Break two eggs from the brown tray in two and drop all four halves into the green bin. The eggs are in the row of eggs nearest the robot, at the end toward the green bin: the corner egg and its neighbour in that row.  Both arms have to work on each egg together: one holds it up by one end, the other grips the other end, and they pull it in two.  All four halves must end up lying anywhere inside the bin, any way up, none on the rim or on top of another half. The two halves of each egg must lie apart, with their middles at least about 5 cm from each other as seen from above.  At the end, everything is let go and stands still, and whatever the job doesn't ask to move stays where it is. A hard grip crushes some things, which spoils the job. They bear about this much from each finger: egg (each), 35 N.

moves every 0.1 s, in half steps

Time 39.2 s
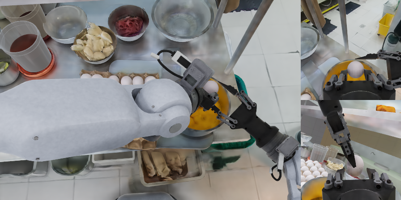C568 R544659319432501574568462563057e607684178 L544657317549573547569500427041e429562259

R486500512502498500460
R496500503502498500460
R502502500500500500460
R502502500498500500461
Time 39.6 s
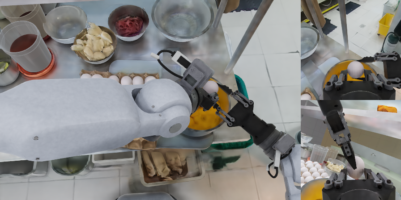C568 R542659320432500573567462563041e608684180 L544657317549573547569500427041e429562259

R502502500498500500461
R502500500500500500461
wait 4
R502504502 L498496500
R502508502 L496492499
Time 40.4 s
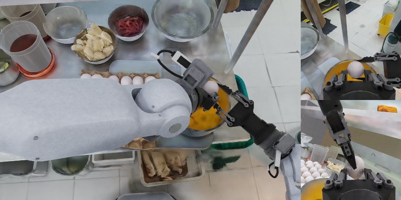C568 R542659320431500573567462563041e608684180 L544657317549573547569500427041e428562259

R504510502 L496488498e470526526
R507514505 L496484498e463536536
R511524507 L497480496
R505518505 L497478492
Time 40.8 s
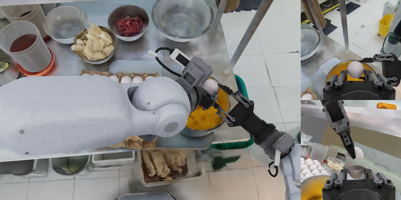C568 R544662321432500573567462563041e608684179 L543654316549573547569500427041e424566263

R500510502 L497486494e482514512
R498504500 L500492498e486516514
L502504496
hold
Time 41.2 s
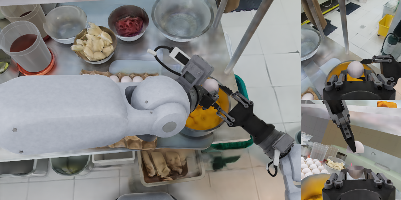C568 R544663321432500573567462563041e607684179 L542652316549573547569501427041e422568264

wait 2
R514498484
R530498468
R571498465496504499490
R603500467492506499490
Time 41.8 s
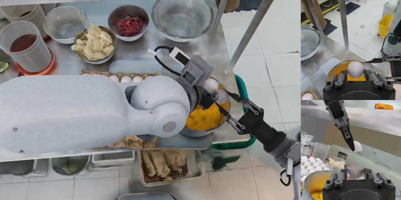C568 R552663314432502573567463564041e605683174 L542652316549573547569500427041e422568264

R626502506488512498490
R634504544484514500490
R631502559482514500490
R633500564482514498490
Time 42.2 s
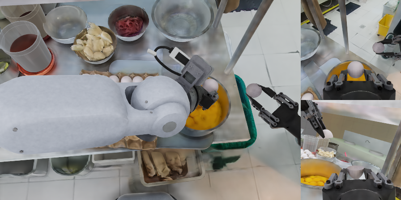C568 R578664322438511578573471562041e611678177 L542652316549573547569500427041e422568264

R629512563482514498490
R629522563482516500490
R618550556480516501490
R608574552478516501490
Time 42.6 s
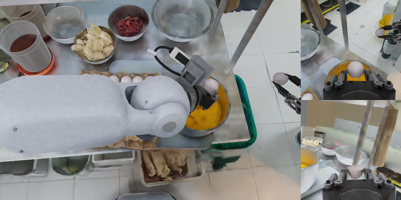C568 R602672333447523581579479558041e620671187 L542652316549573547569500427041e422568264

R583604541478514501490
R564618533480514499490
R536632517482512500490
R519636511484510500490
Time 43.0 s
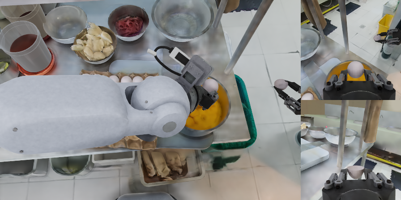C568 R613696339454534582584486552041e623668191 L542652316549573547569500427041e422568264

R506640503484510500490
R502638500486510500490
R496638499488508500490e500512518
R498640500486508500490e499518524
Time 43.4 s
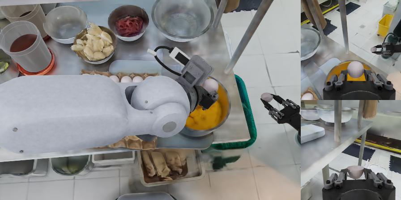C568 R614721339459541582587490548041e623670193 L542652316549573547569500427041e422568264

R498640502486508500490
R498636504488508500490
R493640509488508500490
R489636519488508500490
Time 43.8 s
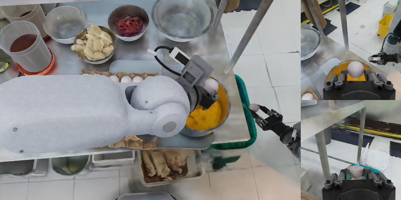C568 R613754340464550579590495544041e619680201 L542652316549573547569500427041e422568264

R480630534490508501490
R476626543490508501490
R466618558492508501490
R463612568492506501490
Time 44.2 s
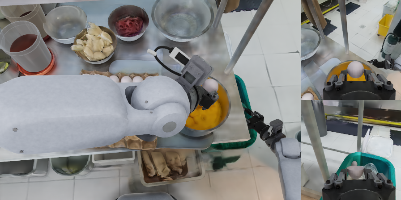C568 R606780349468555577592498540041e610694214 L542652316549573547569500427041e422568264

R458596571494504501490
R462582572496506499490
R473556553
R483538536498502502490
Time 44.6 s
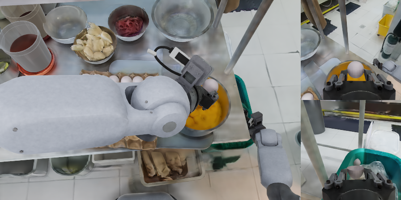C568 R599795360470557576593499538041e599702230 L542652316549573547569500427041e422568264

R500518518
R501504508
hold
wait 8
R502498502500500500518
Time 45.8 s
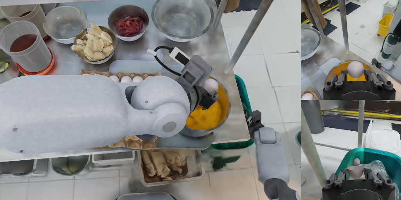C568 R599796362470558576593499537041e598702234 L542652316549573547569500427041e422568264

R502498500500500500518
R502500500500500500516
R500502498500500500505
hold
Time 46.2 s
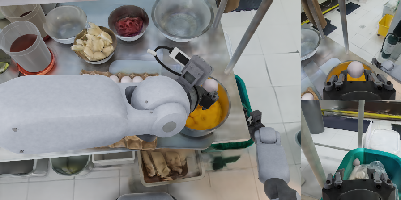C568 R599796362470557576593499537057e598702234 L542652316549573547569500427041e422568264

hold
hold
R508484485
R518466470
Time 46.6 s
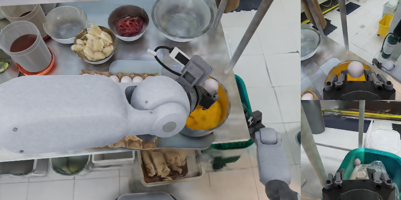C568 R599794360469558576593500538057e600701230 L542652316549573547569500427041e422568264

R539432449504498499500
R545408435508496499500
R545390429508494499500
R539378434508492499500
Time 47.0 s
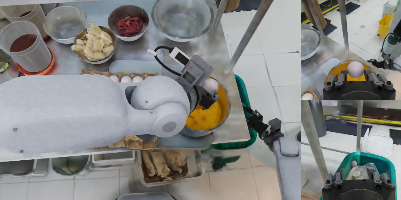C568 R609776347468554578592498540057e611692213 L542652316549573547569500427041e422568264

R531364450510492499500
R524360459512492500500
R512356473512490500500e530440439
R506354485512490500500e523446450
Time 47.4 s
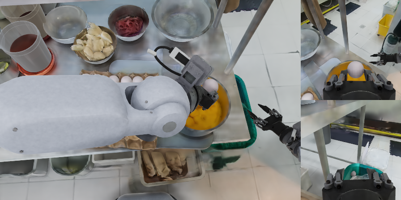C568 R614748339463548580589495544057e620678199 L542652316549573547569500427041e422568264

R502348496514492500500
R500348500514490498500
R498350500514490500500
R500348502516490500500
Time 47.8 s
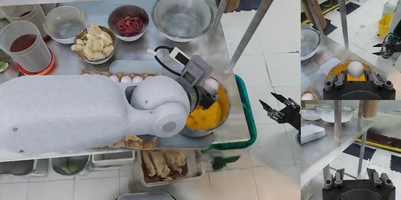C568 R614717339458540581586490549057e623669193 L542652316549573547569500427041e422568264

R500348500516490500500
R498348500514490500500
R487350492516490498500
R474352486518490498500
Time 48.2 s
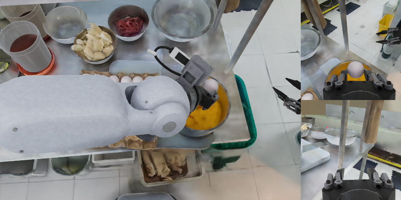C568 R613691338453533582583485554057e624666191 L542652316549573547569500427041e422568264

R452366470520488501500
R433374457522486501500
R410398444522486501500
R395414436522486499500
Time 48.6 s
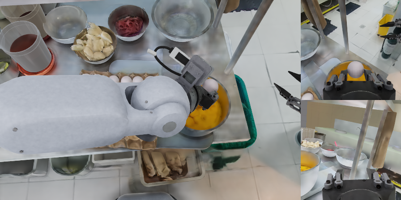C568 R600666331446520581578477558057e620670185 L542652316549573547569500427041e422568264

R383440426520484501500
R377454424520484501500
R373466421520486501500
R371470421520486499500
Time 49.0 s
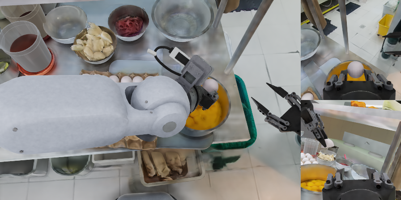C568 R574656314437507577572468562057e608679173 L542652316549573547569500427041e422568264

R367474438518488498500
R362476458516488500500
R381486503510490501500e505502509
R406492540504496501500e541492544
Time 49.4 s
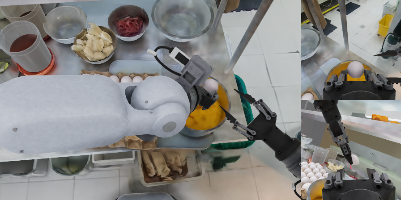C568 R550652310433501574568462563057e603683170 L542652316549573547569500427041e422568264

R436496540
R454498526
R473500525
R475498523
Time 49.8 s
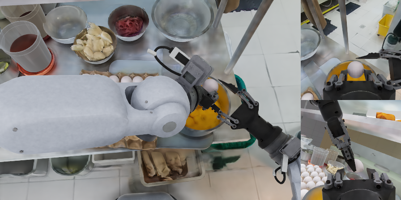C568 R542652317432500573568462563057e609681178 L542652316549573547569500427041e422568264

R486498512502498500460
R496500503502498500460
R500502502500500500460
R500500500498500500460
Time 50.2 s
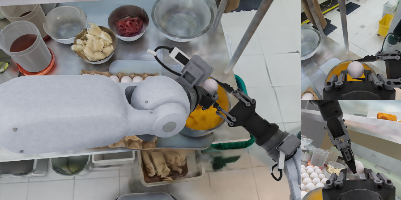C568 R540652317431500573567462563042e610681180 L542652316549573547569500427041e422568264

R500500500498500500460
R500500500500500498460
hold
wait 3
L500500500500500500517
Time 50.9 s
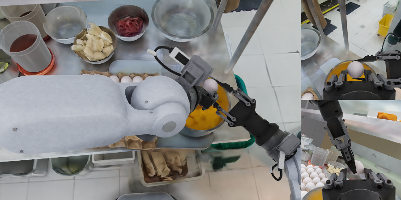C568 R540652317431500573567462563042e611681180 L542652316549573547569500427041e422568264

L500500500500500500517
L500500500500500500515
L500500500500500500505
hold
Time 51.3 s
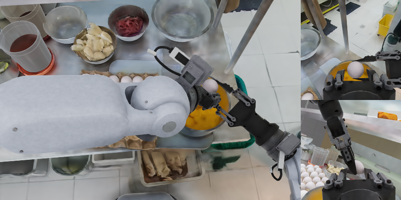C568 R540652318431501573567461563042e611681180 L542652316549573547569500427056e421568264

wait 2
L489484489
L480468479
L450450469e433504471
L422444462e405510457
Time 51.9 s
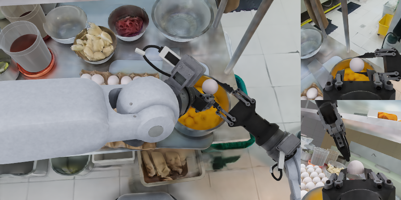C568 R540652317431501573567461563042e611681180 L537647312549574547569501427056e415567261

R516500484 L405462470
R532500468 L399484483
R573508465496506501490 L420502492
R603512465492508501490 L448504493
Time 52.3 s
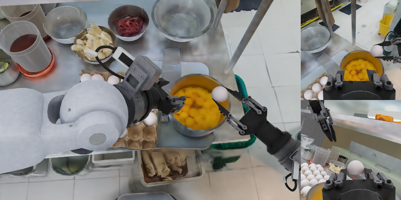C568 R549652311431501573567462564042e606682173 L518642308550573547569500427056e395572251

R627520502488512500490 L476504495e485492472
R635524536484516500490 L492502499e501482474
R636528552480516501490 L496502501
R634528554482516502490
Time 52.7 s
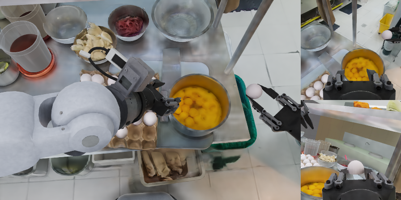C568 R575657317439510578573470561042e609678174 L516642308550573547569500427056e394571247

R634536554482518500490
R631542551480518501490 Le508484485
R623558548478518501490 Le509482481
R617572543478518501490
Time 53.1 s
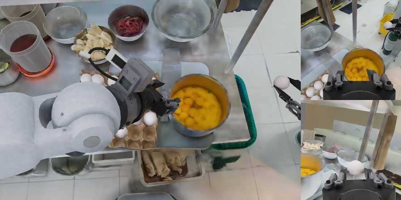C568 R597664326447519583579477556042e616672180 L516642308549573547569500427056e394569246

R604598536476520501490
R593612530474520501490
R570628519474518501490 Le509484481
R559636514476518501490 Le511480479
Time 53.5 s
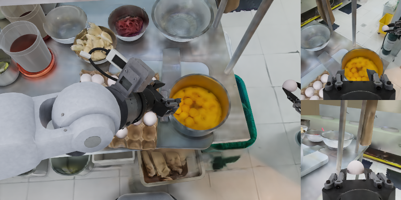C568 R617688333459534585587487547042e620668184 L516642308550573547569500427056e395568245

R542644505477516503490
R532644500478516501490
R522644499480514501490
R516644498482512502490
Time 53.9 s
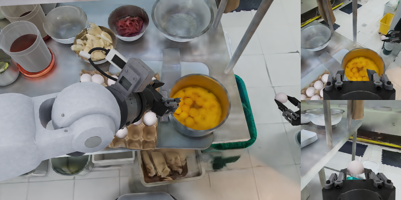C568 R623716334468546583592494539042e621669186 L516642308549573547569500427056e396567243

R515646496484512500490e505506523 Le511482479
R515644496486510500490e503514527 Le511482479
R509646495488508500490
R509646495488508500490
